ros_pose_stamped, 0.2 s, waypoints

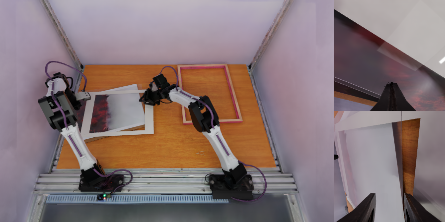R 452 137 33, 8 77 -63, 3 -63 -77, 29. L 410 516 21, 1 0 -100, -81 -59 -1, 0. Camera -163 4 967, 51 -1 -86, 0 -100 1
right_pose: {position: {x: 0.4517, y: 0.1366, z: 0.0330}, orientation: {x: -0.903, y: 0.004, z: -0.040, w: 0.429}}
right_gripper: {position: 0.0291}
left_pose: {position: {x: 0.4097, y: 0.5155, z: 0.0207}, orientation: {x: -0.892, y: 0.452, z: -0.004, w: 0.004}}
left_gripper: {position: 0.0000}

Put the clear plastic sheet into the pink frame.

right_pose: {position: {x: 0.4570, y: 0.1421, z: 0.0291}, orientation: {x: -0.901, y: 0.002, z: -0.047, w: 0.432}}
right_gripper: {position: 0.0296}
left_pose: {position: {x: 0.4076, y: 0.5175, z: 0.0167}, orientation: {x: -0.892, y: 0.452, z: 0.001, w: 0.000}}
